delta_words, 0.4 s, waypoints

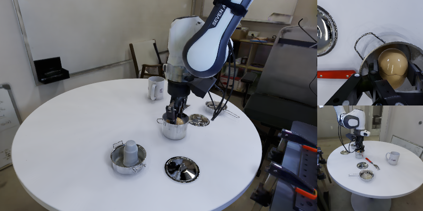R 79 367 576, 1 100 0, -48 0 -88, 44. Camera 414, 2 46 89, 100 -5 0

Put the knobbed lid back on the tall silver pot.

R right 9 up 47 away 2 tipaway 0 close 4
